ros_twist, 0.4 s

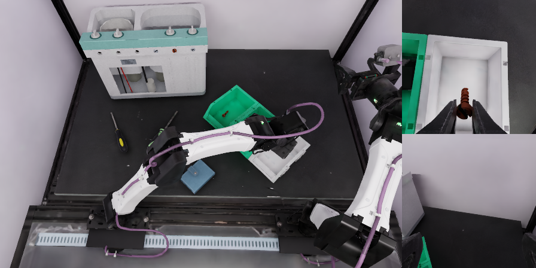R 335 -353 404, 95 26 -19, 26 -96 -1, 86. L 242 -221 143, 38 -44 -81, -69 -72 7, 13. Camera -176 22 955, 47 3 -88, 4 -100 -1

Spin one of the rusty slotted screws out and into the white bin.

right_twist: {linear: {x: 0.000, y: 0.000, z: 0.000}, angular: {x: 0.00, y: 0.00, z: 0.00}}
right_gripper: {position: 0.086}
left_twist: {linear: {x: 0.018, y: -0.017, z: -0.074}, angular: {x: 0.05, y: 0.03, z: -0.01}}
left_gripper: {position: 0.000}
